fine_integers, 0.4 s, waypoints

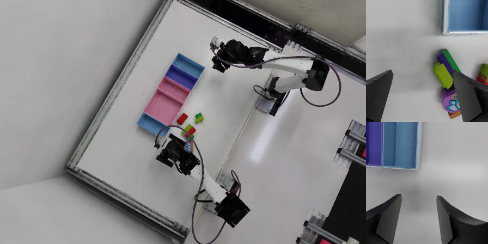R 339 -265 164, 70 8 -71, 3 -100 -8, 53. L 336 234 91, 61 4 -79, -1 -100 -6, 88. Camera 276 203 1336, 6 -10 -99, -88 -48 0
33891,-26507,16354,-28273,53,-11533,5302,33550,23387,9102,-29236,382,-9978,8840

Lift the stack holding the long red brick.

27149,-12253,19858,-26034,-1207,-10502,5200,29174,10048,9117,-30563,3938,-8645,8840
